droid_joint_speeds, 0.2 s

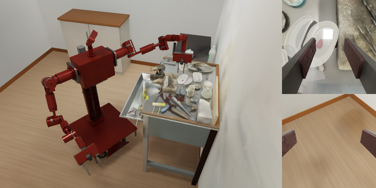R joints 112 -78 -84 -78 16 53 -10, 611 -405 -232, 75 0 -66, 0 -100 1, 94. L joints -34 29 14 -65 -109 100 48, 501 612 107, 17 -20 -97, -82 -58 -3, 41. Torso joints 560. Base. Head 47 37. Camera 1387 -644 1142, -57 50 -66, 66 75 0

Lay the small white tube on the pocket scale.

[0.00, 0.00, 0.00, 0.00, 0.00, 0.00, 0.00, 0.00, 0.16, -0.76, -0.03, 0.16, 0.33, -0.24, -0.25, 0.56, 0.000, 0.000, 0.000, 0.00, 0.00, 0.00]
